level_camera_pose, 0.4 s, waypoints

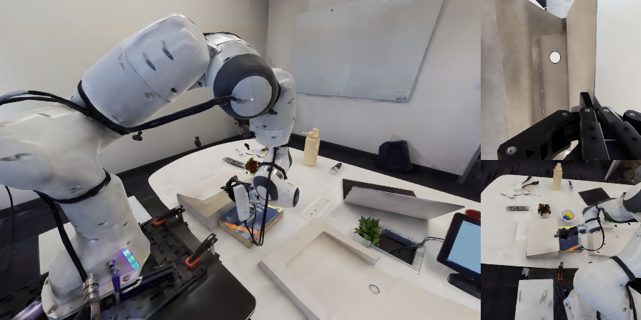R -87 501 730, -80 26 54, -15 -96 24, 2. Camera 644, -1 44 90, 100 2 0
R478625432420526554485404524002

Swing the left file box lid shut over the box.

R482627432420527553485404525040
